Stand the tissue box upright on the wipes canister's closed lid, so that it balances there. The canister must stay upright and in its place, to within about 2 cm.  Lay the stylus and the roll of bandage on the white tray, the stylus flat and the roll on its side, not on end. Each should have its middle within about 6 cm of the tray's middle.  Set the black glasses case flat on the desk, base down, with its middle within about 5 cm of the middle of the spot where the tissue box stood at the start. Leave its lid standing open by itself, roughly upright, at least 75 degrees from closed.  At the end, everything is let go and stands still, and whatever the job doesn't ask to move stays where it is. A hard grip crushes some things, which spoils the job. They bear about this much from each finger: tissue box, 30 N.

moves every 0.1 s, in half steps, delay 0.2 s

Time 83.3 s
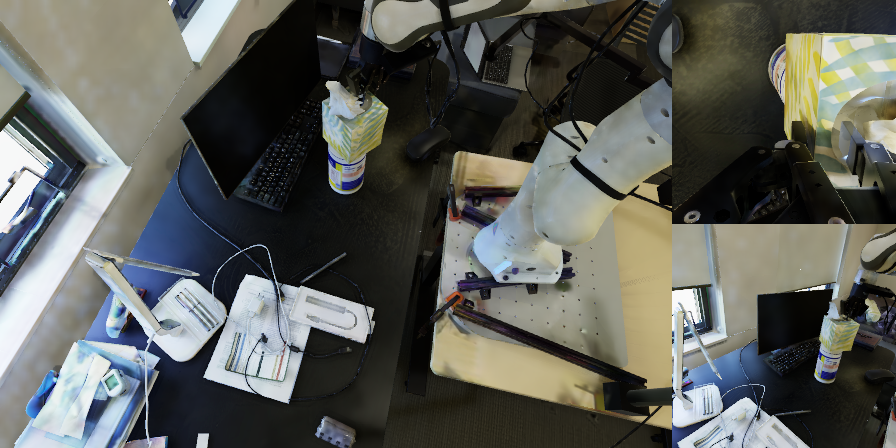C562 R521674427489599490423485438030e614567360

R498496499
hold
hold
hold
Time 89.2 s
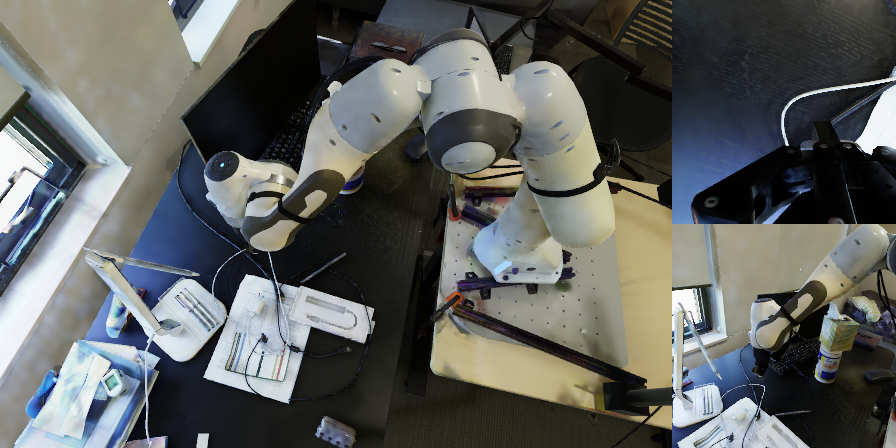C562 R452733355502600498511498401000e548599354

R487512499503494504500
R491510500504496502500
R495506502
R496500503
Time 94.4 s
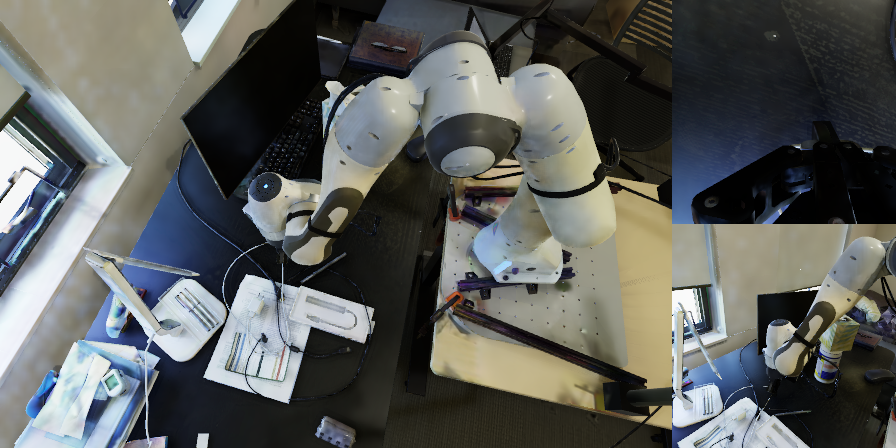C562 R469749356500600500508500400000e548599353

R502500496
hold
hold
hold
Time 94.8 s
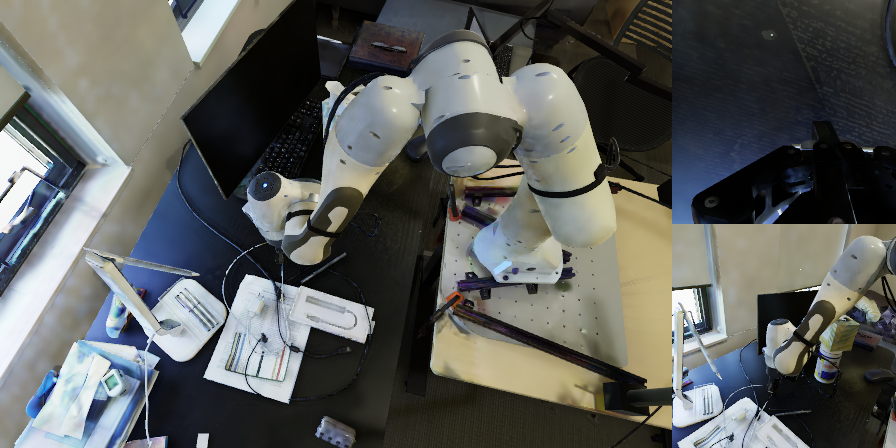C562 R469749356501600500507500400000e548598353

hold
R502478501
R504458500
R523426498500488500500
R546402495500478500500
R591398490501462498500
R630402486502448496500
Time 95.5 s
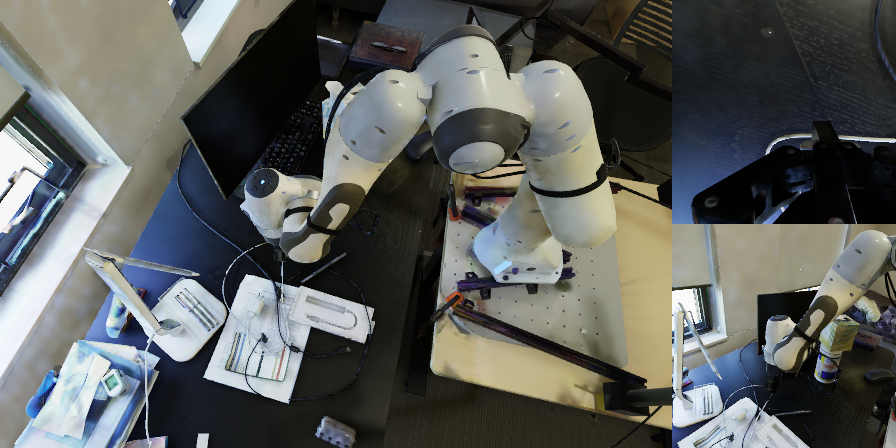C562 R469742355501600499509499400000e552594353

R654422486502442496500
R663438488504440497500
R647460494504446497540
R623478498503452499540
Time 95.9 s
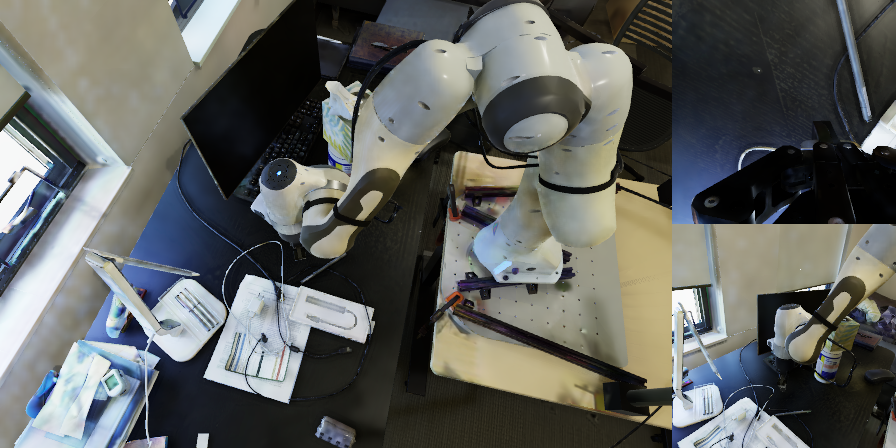C562 R486730351504600500532498405000e565582352

R588498501503460504540
R562514505502466505538
R536524508502474505529
R520528509500478504520
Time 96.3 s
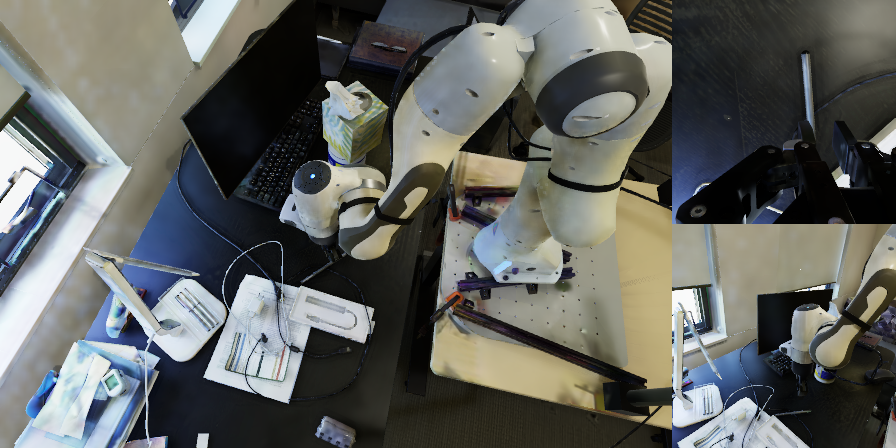C562 R502729349507600502549498413030e574576352

R505520509500484504510
R496516509499488506500
R492512507499490506500
R492512507500490504500
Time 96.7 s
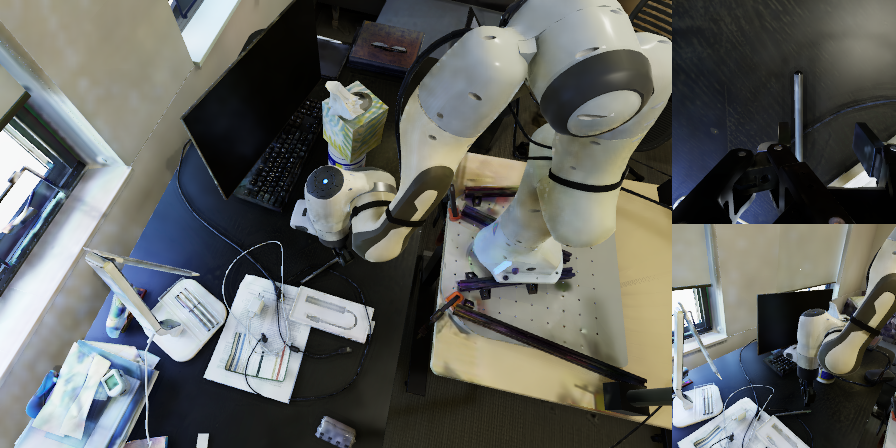C562 R505731349507600502553498415049e575576352

R492512507500490504500
R492512507500492504500
R495510506500494504500
R497508505
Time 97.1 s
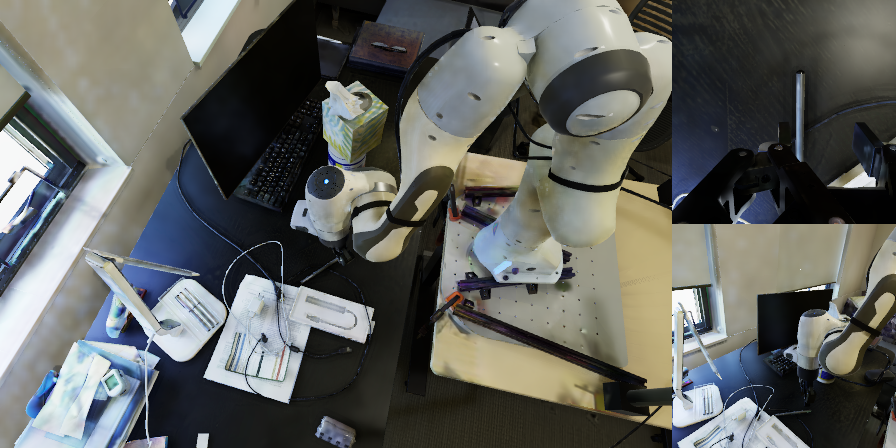C562 R505731350506600503555499417049e574576352

R499504502
hold
hold
hold
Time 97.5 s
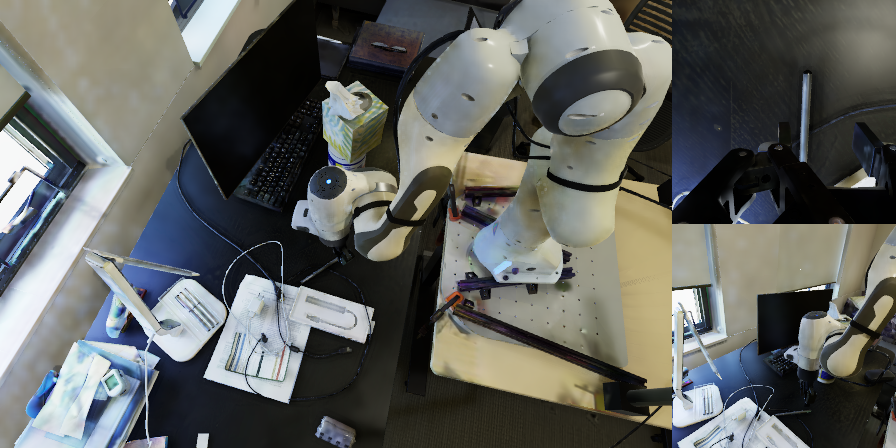C562 R504732350504600503557500418049e573577353

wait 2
R498518504500500500474
R498540508500500500474
R500560509500500500477
R501574512501502498487
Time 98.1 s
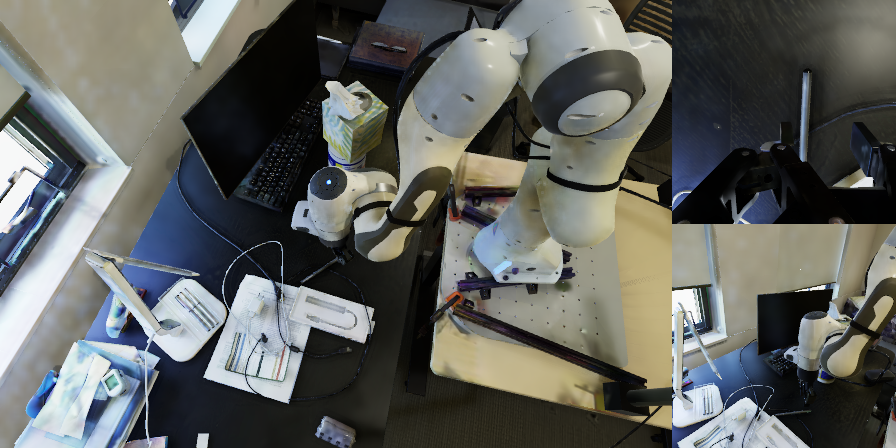C562 R504733350504600502557500418037e572578353

R499572511
R496564509
R490550506
R488540503
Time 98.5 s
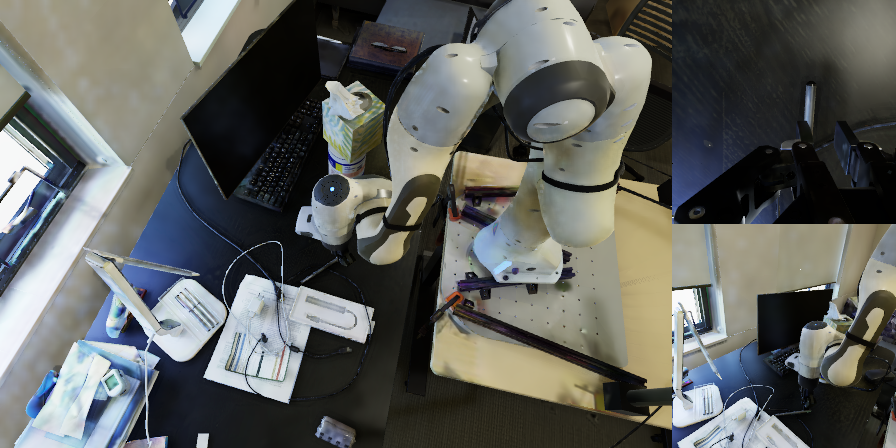C562 R506743351504600502558499418023e566582354

R488530503
R488524501
R488520501
R490518502
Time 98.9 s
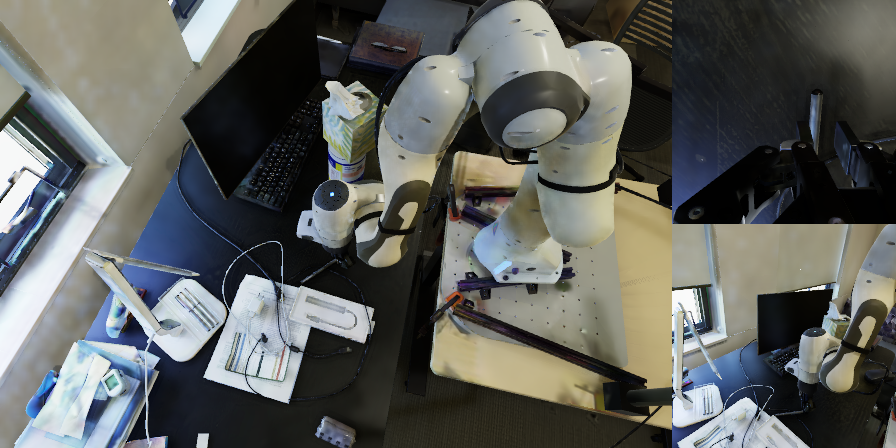C562 R506747352505600502558499419023e561585354

R490518502
R490520502
R490520502
R490520502
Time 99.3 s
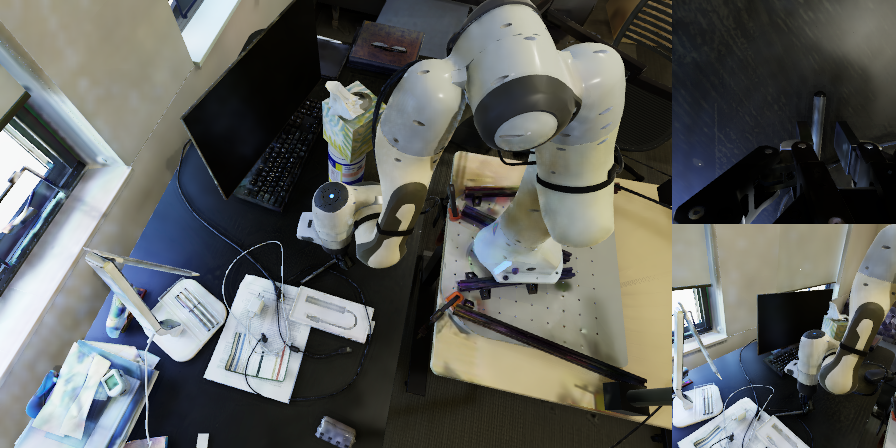C562 R506749352505600502558499419023e560586354

R491516500
R491512500
R491502500502504501476
R490494502504504502476
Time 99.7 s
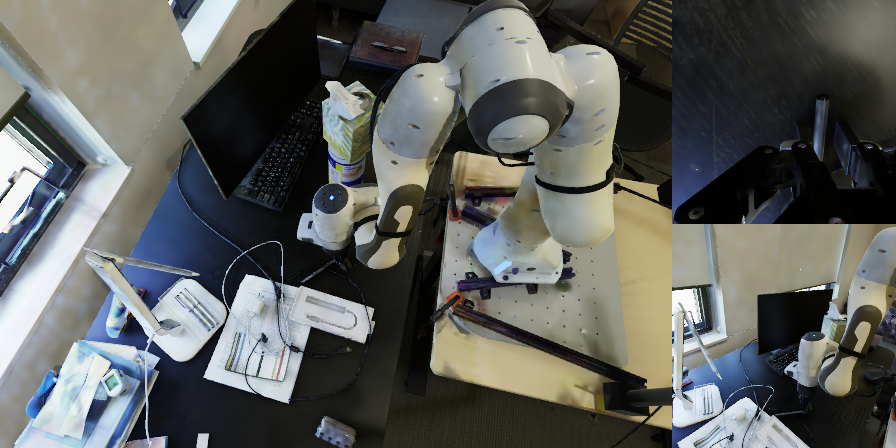C562 R506751352505600501558498419023e558587354

R490494502502504501479
R493494501503504499489
R493494501503504499491
R495494502503504499492
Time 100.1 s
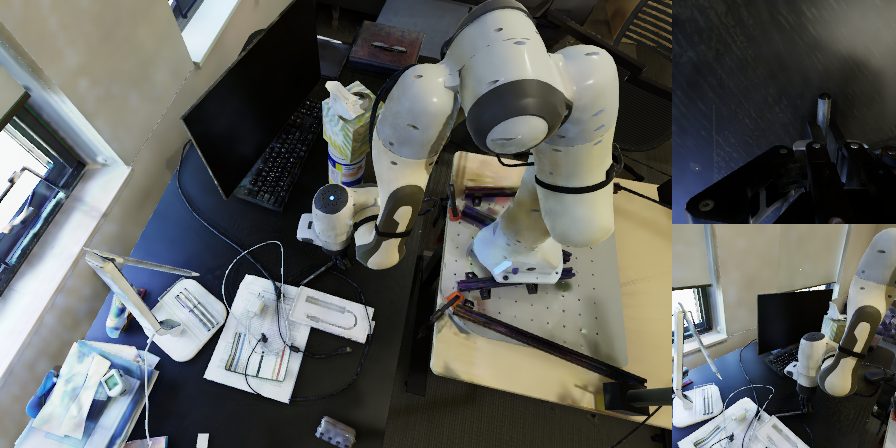C562 R505751352504600501558499419008e558587354

R495496502503504499491
R495496502
R497496501
R499496502
hold
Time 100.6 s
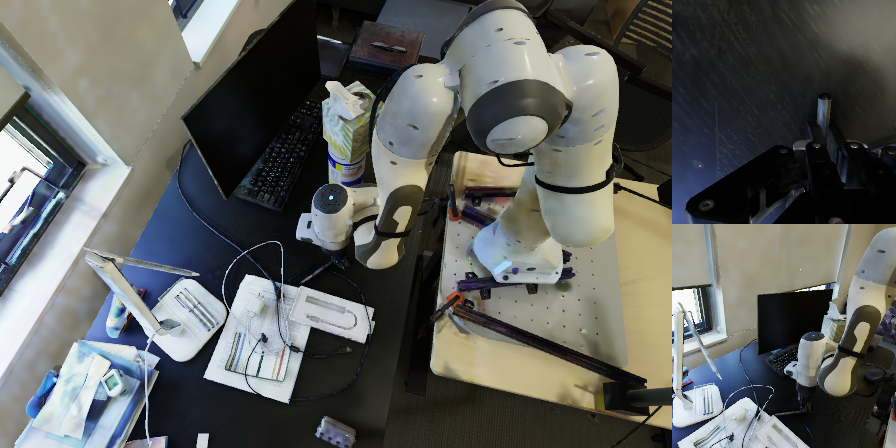C562 R504750352504600502557499418008e558587354

hold
hold
hold
hold
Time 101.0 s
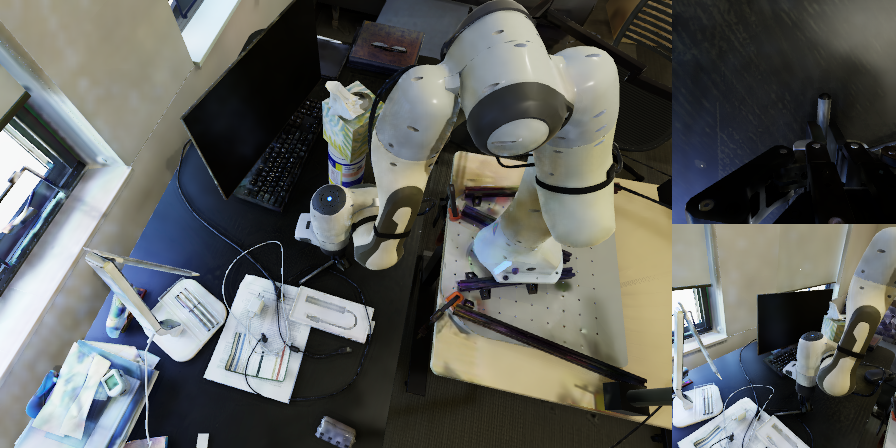C562 R504750352504600502557499418008e558587353

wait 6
R503482499
R501464498
R504438482499514502491
R507416466499526502491
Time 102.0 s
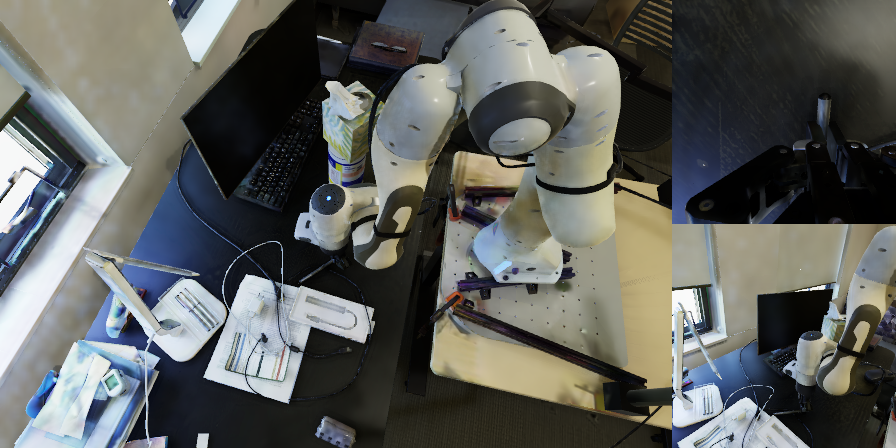C562 R504749352505600503557500418008e560586353

R519414423498544504491
R527418387496558503491
R534438357496566505491
R538454348496570505491
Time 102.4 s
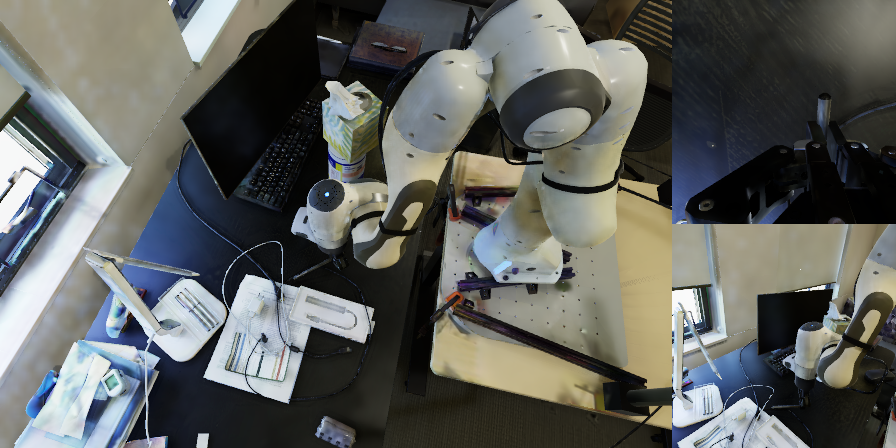C562 R504738345504600503541501409008e568580350

R538476348496574503491
R536490353496576503491
R529512372498570504491
R521530389498564504491
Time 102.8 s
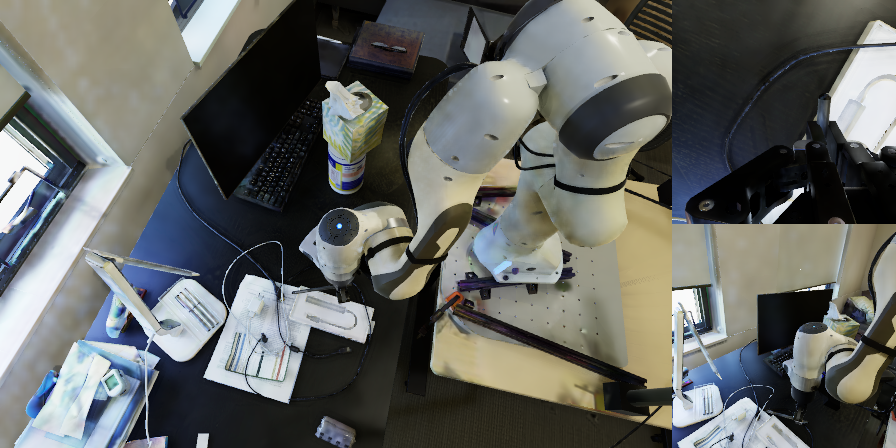C562 R509732321502600501506501400008e575576342

R509550425498552504491
R498570453498542504491
R489578477499528502491
R485580491497516501491
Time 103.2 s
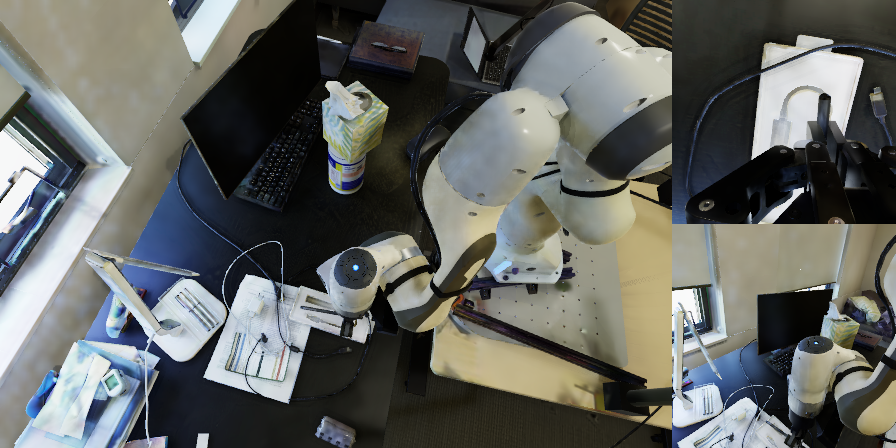C562 R514734306501600501479501402008e575578336

R480570495497510501491
R482560496497506501491
R483544494
R483532494
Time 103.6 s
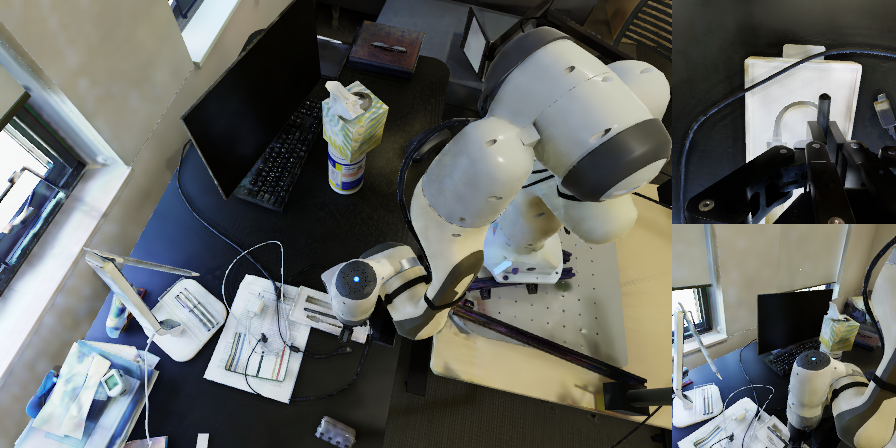C562 R514742306501600501473501404008e570582332

R486524493496504503514
R486520493496504503509
R487518494496504503509
R489518495
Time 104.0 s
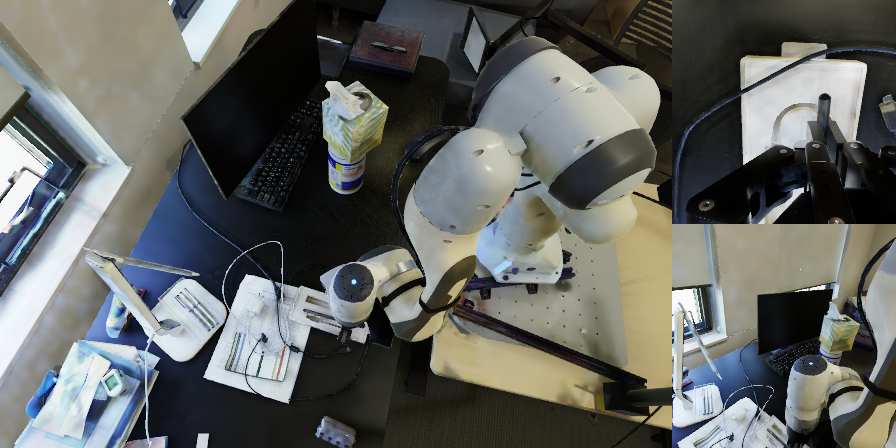C562 R513744306501600501473501404016e568584331

R491518496
R495514497
R496508498
hold
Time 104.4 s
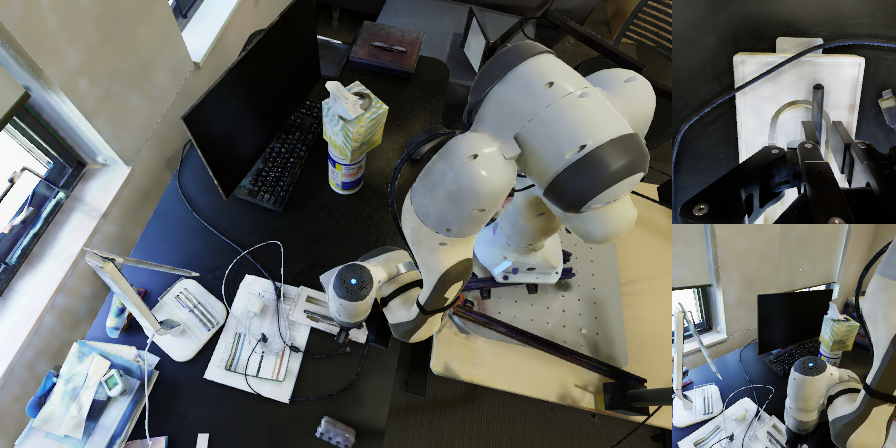C562 R512746306500600500471500404017e566585330

hold
R501496498
R502496501
R502496501
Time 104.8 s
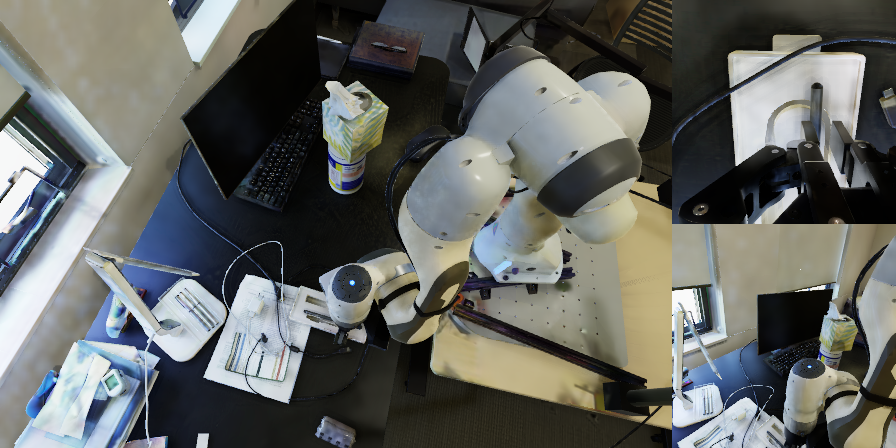C562 R512747305500600500471500404017e565586330

R501496503
R501496503
R501496503
R502496501
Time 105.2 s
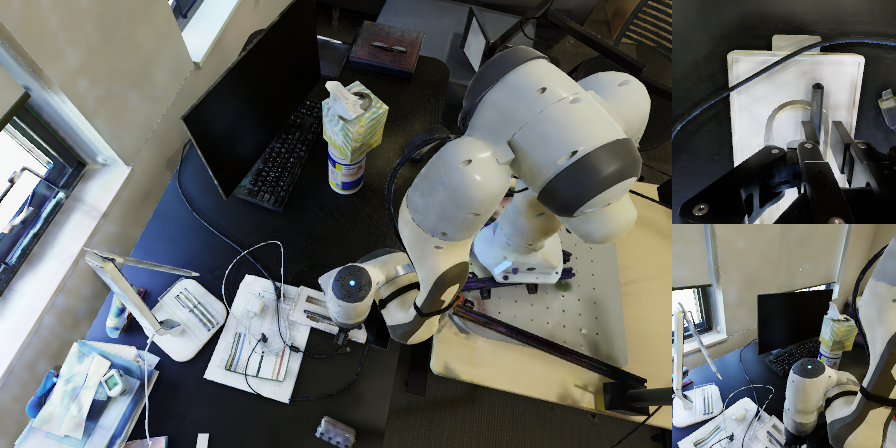C562 R512747305500600499472500404017e565586330

R502496501
R502496501
R502496501
R502496501
R502496501
R502496501
R504498502
R504498502
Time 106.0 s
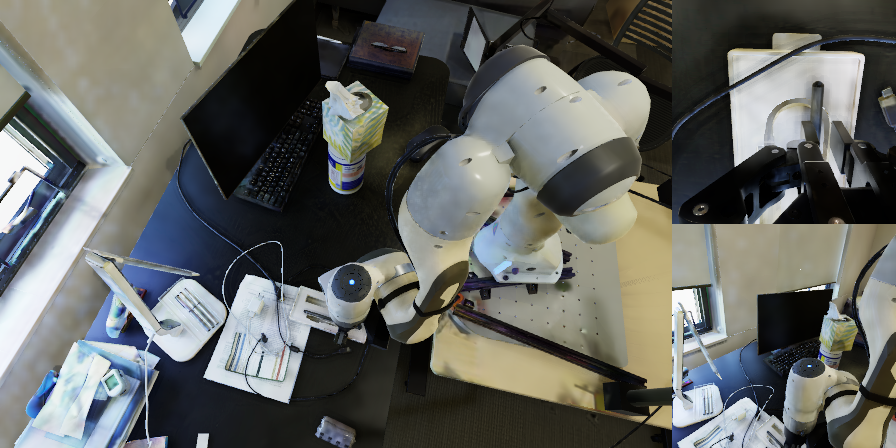C562 R511746305500600499471499404017e566585330

R505500503
R504500502
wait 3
R502476501
R502454501
R500426480
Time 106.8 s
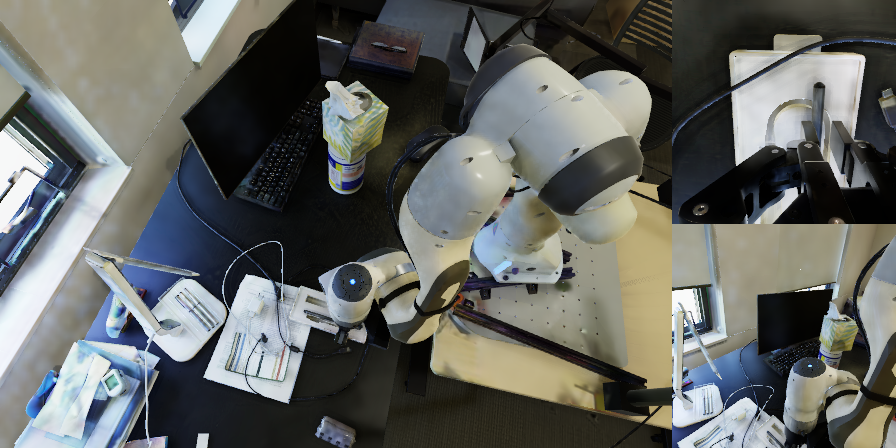C562 R512746305500600499471499404017e567584331

R499406460
R496406405500504500500
R493416360500508500500
R490438319500510500500
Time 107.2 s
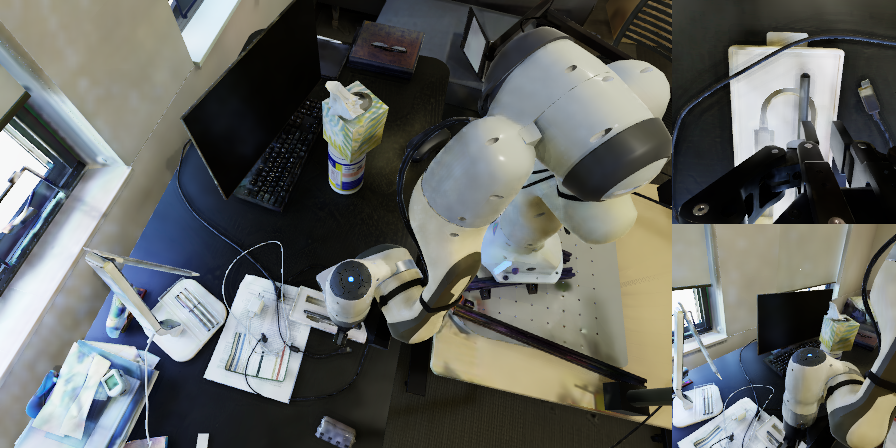C562 R511735301500600499472499404017e573580332

R484458300501512498500
R476476301503512499540
R468490306505512498540
R465506331505510498540
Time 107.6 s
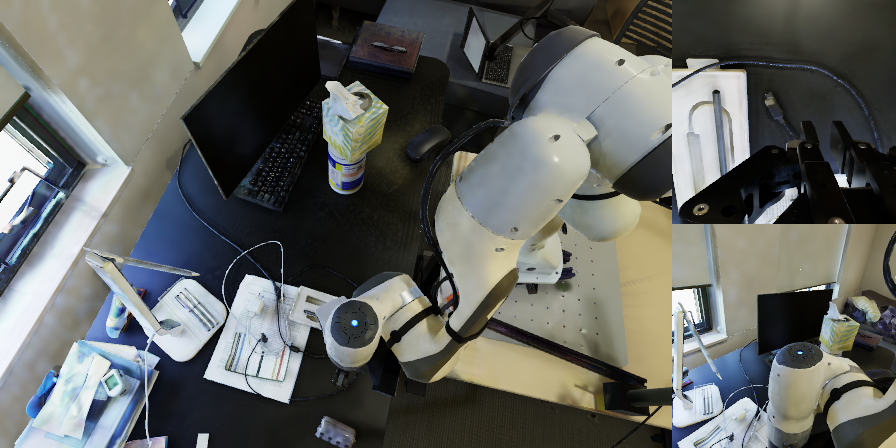C562 R511723274500600497469497405019e578579328

R461516352507510499540
R463528385508510502536
R465532406508508502527
R471542435508506502518
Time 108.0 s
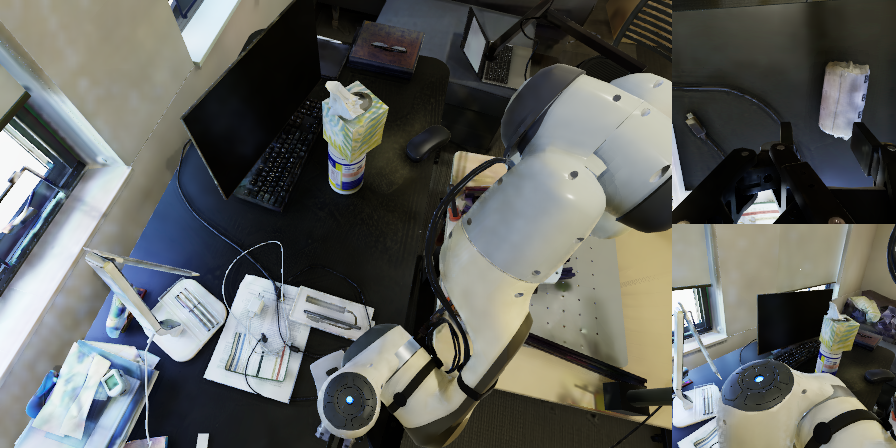C562 R509720251501600497466497406056e576583320

R475548455506506501509
R478544472505506503500
R482536483505506503500
R484528486505504503500
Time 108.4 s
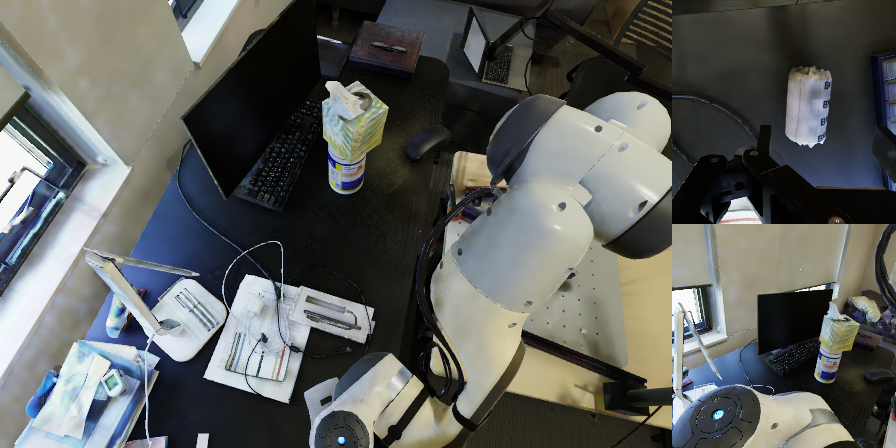C562 R508723244502600497465498406074e574587315

R486522487505504503500
R486520487505504503500
R487522490505504503500
R489520490505502503500
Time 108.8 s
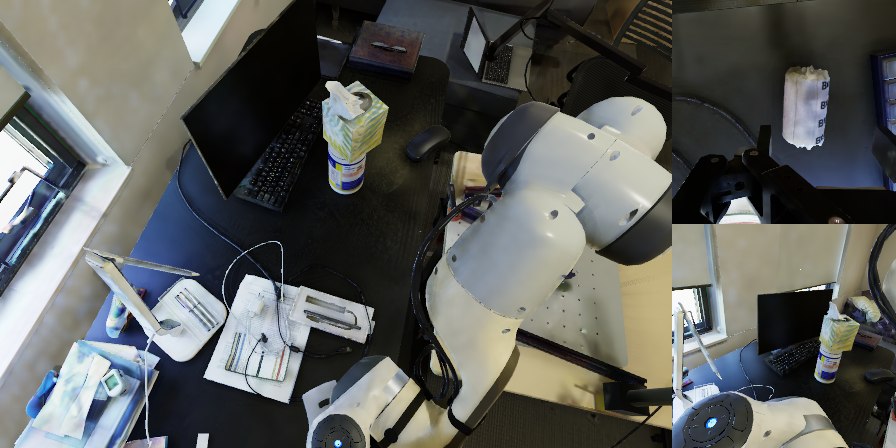C562 R507724244502600498464498407074e572589314

R492516494
R495508497
hold
R499496502
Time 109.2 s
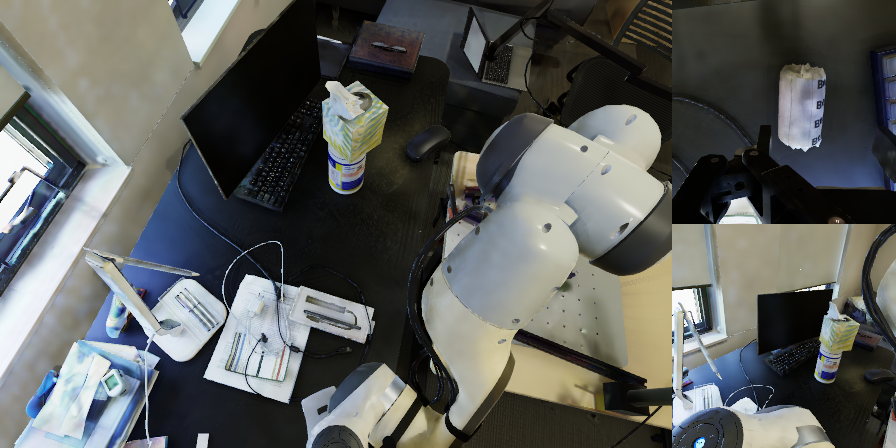C562 R506727242501600500464500407074e571591312

R501494503
R503496504
R503496504
R503496504
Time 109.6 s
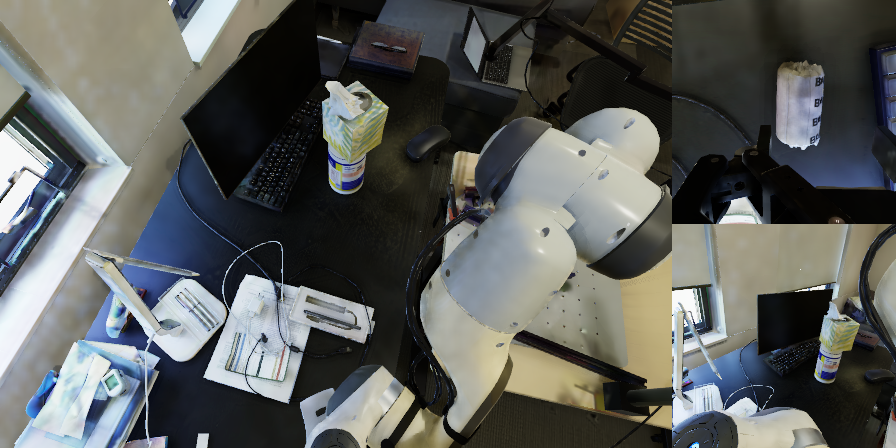C562 R505726242500600500463500407074e571591311

R503496504
R503496504
R503496504
R503496504
R503496504
R503496504
R503498504
R505498504
R503500504
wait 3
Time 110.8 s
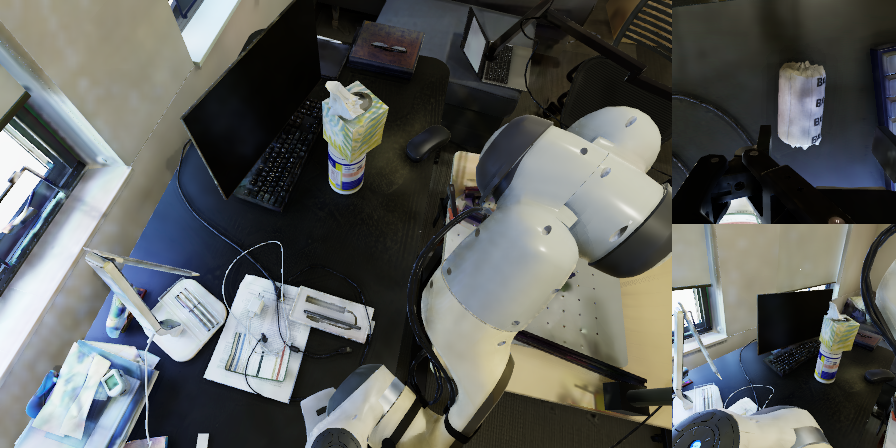C562 R506726242501600500463500407074e571591312

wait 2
R502520505499502502500
R503538512499504502500
R503562512
R498582508497506501500
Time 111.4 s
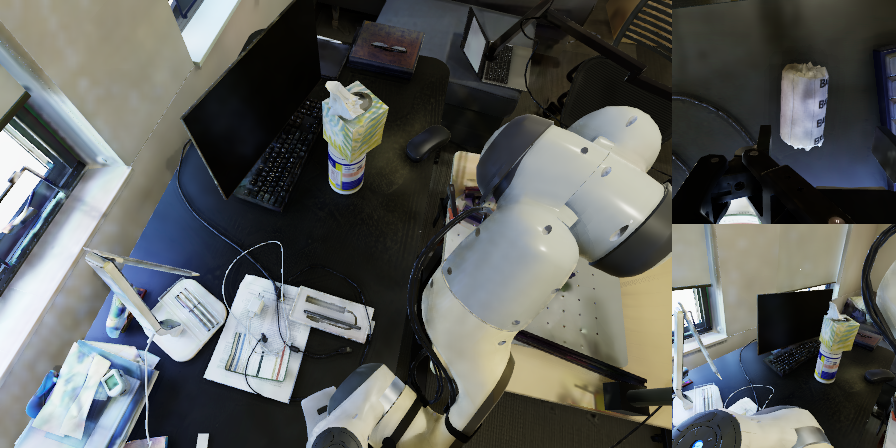C562 R506727244501600501463501407074e571591311

R496590500
R492592494
R490580489
R489568486
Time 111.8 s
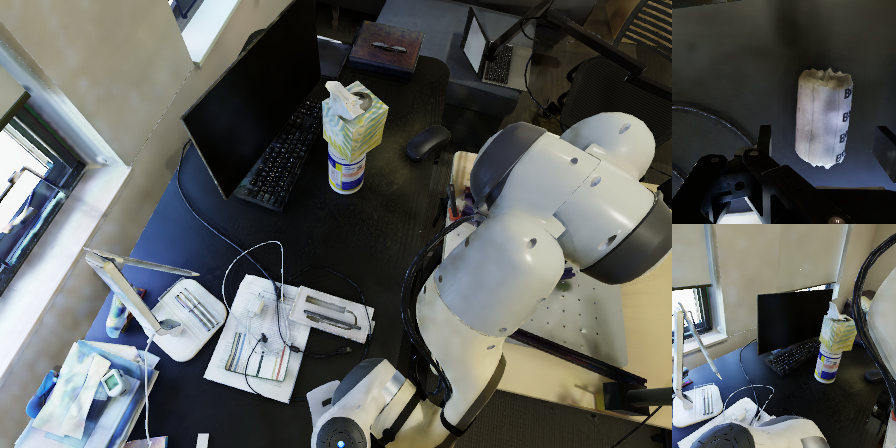C562 R508737247501600501463501407074e569594310

R486556482
R483552481
R483540481
R483532481
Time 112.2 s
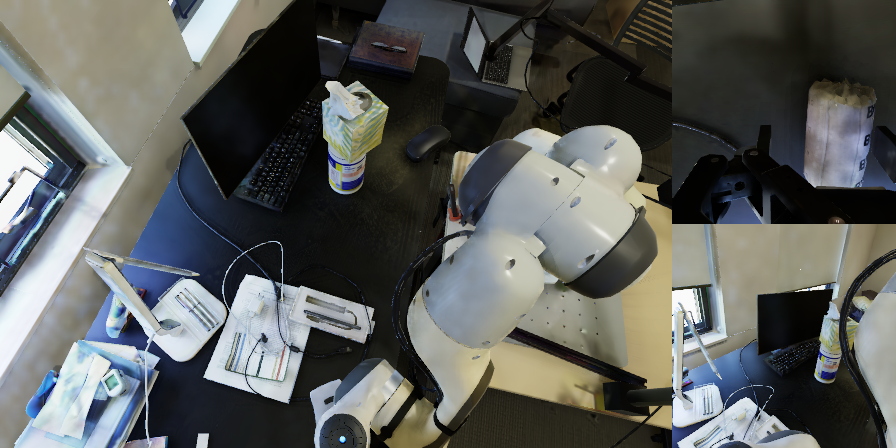C562 R509744247501600501463501407074e567598308

R483520481496504503460
R484510482496504503460
R484510482497504501460
R485510484499504502460
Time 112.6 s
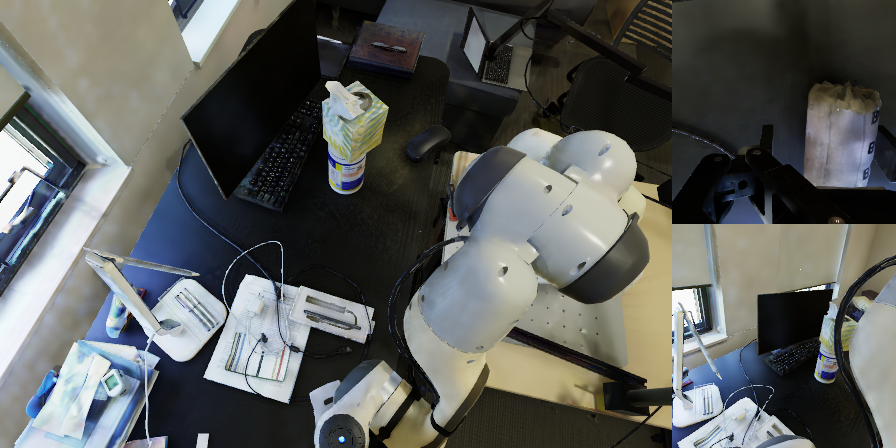C562 R508746247501600501463501407062e566599307

R487512485499504502460
R489512486499504502460
R490514489499504502461
R490514489499504502461
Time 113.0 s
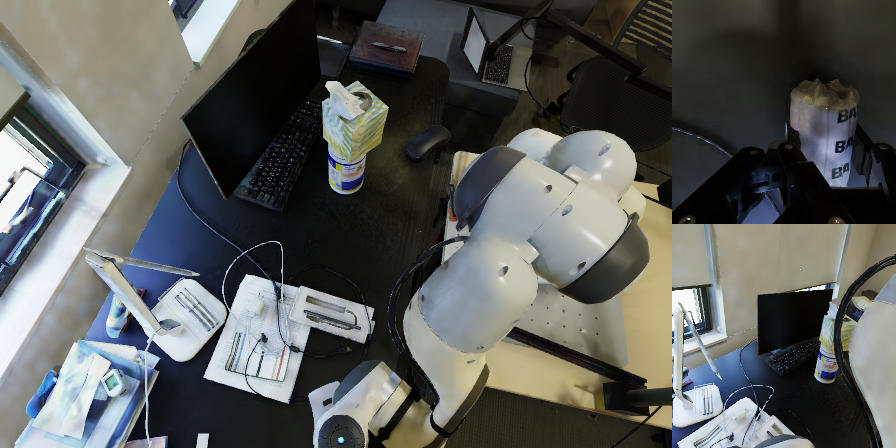C562 R508745246501600500463501407039e566599307

R490514489499504502461
R494514490
R494514493
R498512495
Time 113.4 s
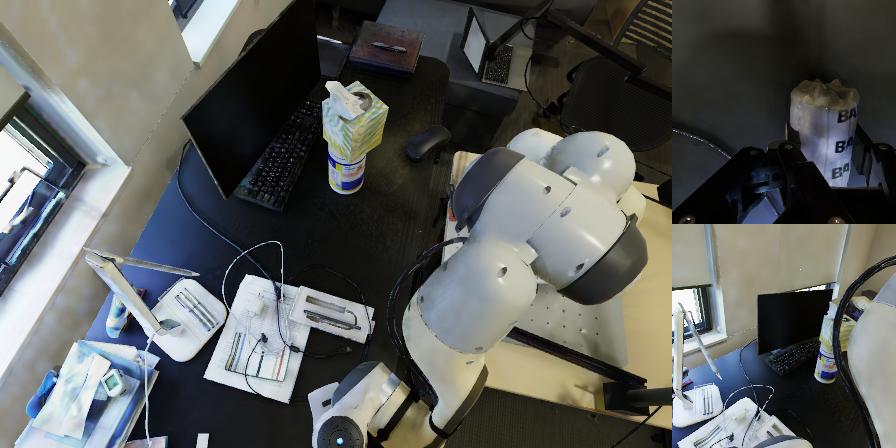C562 R507745245500600500461500408039e566600306

R499512497
R501512498
R502512501
R502512501
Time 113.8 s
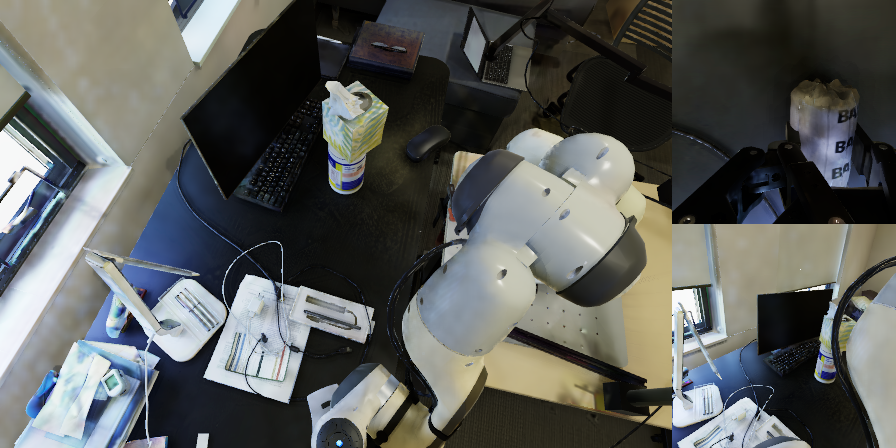C562 R506745245500600500461500408039e566600307

R502496501
R502478501
R501450521
R500422542501496498490
R501406596501494498490
R507398645502492496490
R511408689500488496490
R518420712500488496490
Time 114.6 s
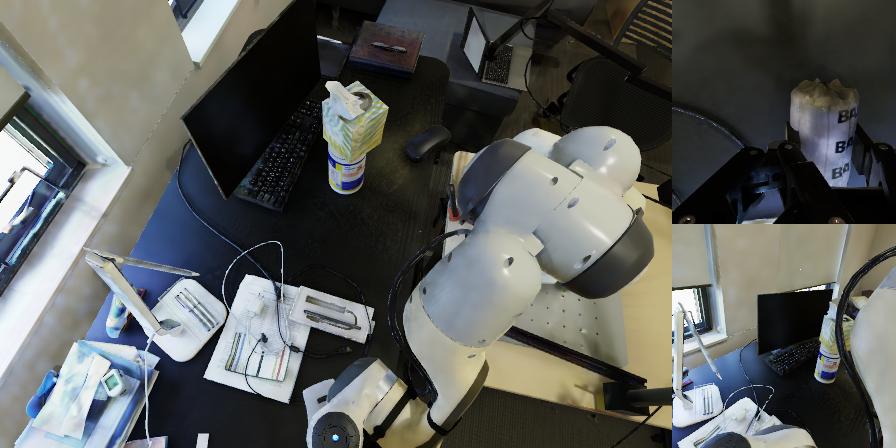C562 R503738251498600500461499408039e568595311

R522436716497486496490
R525446711496486498490
R528460703496486498490
R527470696496486500490
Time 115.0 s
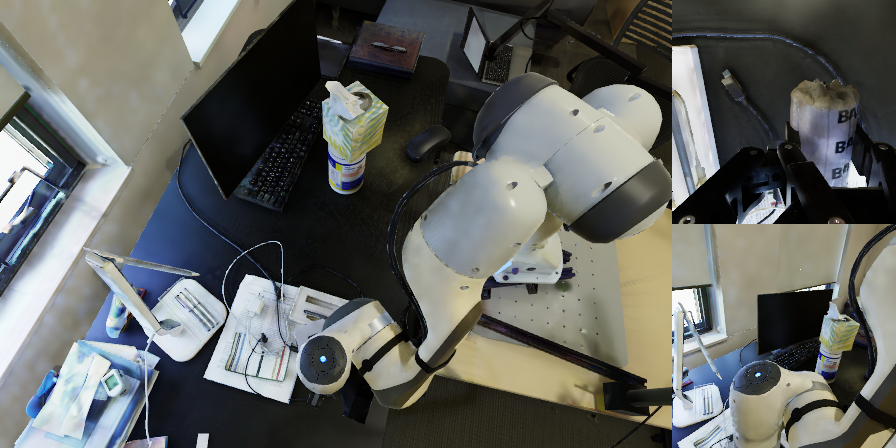C562 R500732282500600502464502407039e570585324

R526490671494488499490
R526504647494488499490
R525524602496490500490
R523536564495490502490
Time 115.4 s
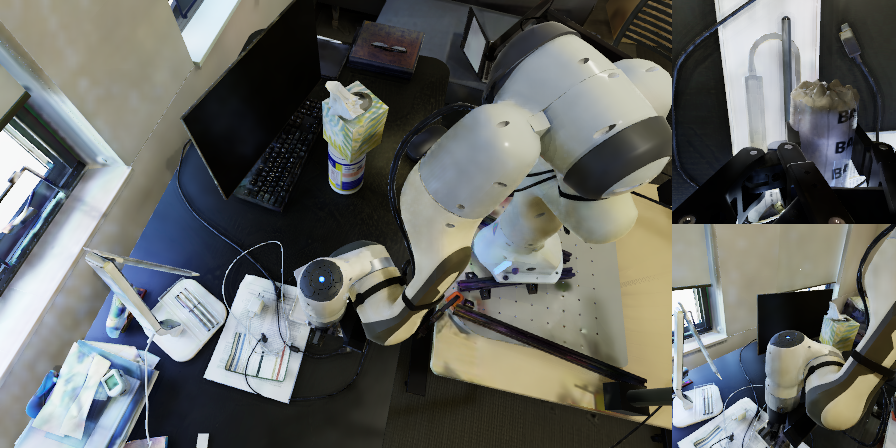C562 R499732310501600502467502405039e571580334

R520540527495492502490
R517542510496492500490
R514536502496494500490
R511530501496494500490
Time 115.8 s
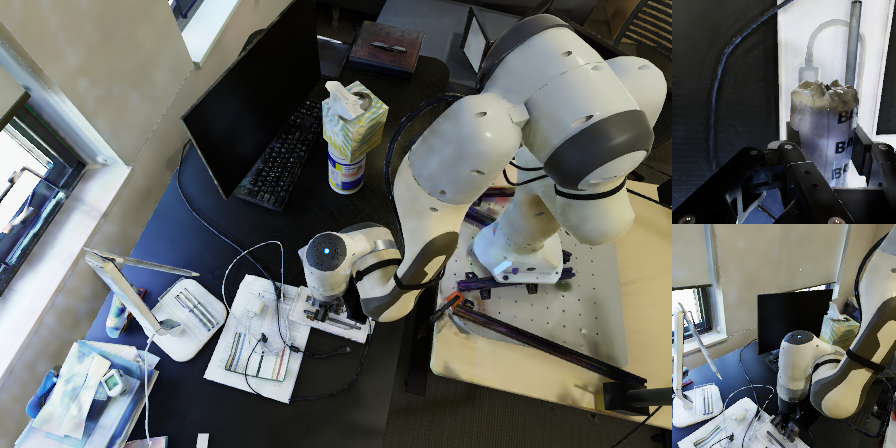C562 R501738318500600502469502405039e568582336

R507516499496494500490
R503504499496496500490
R503498499496496500521
R503498499496496500521
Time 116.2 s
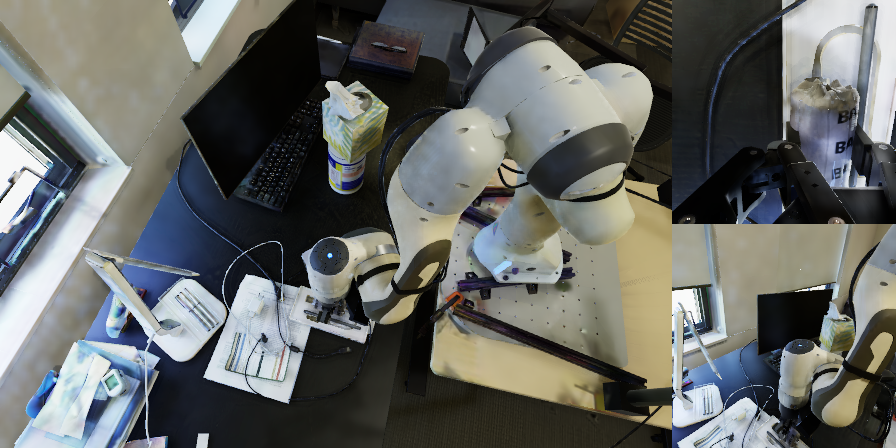C562 R502742318501600502470502405039e565584335

R504498497496496500521
R504496497496496500515
R503496499497496501506
R504496502
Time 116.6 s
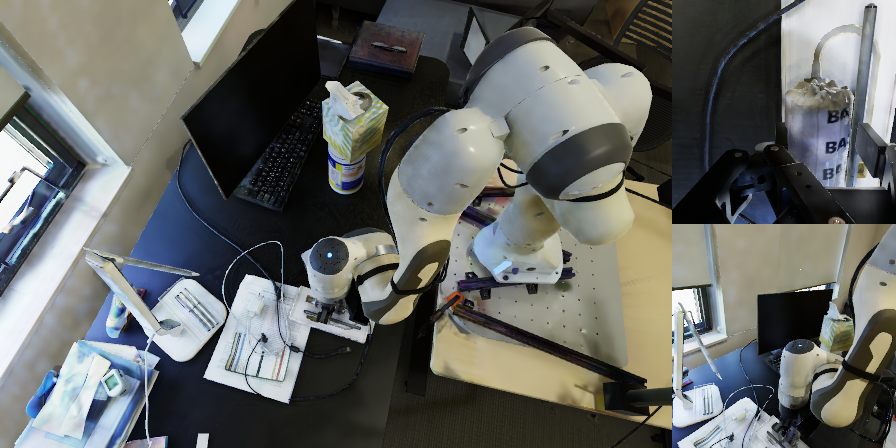C562 R502742317501600501470501405060e565584335

R504496502
R506496501
R506496501
R506496501
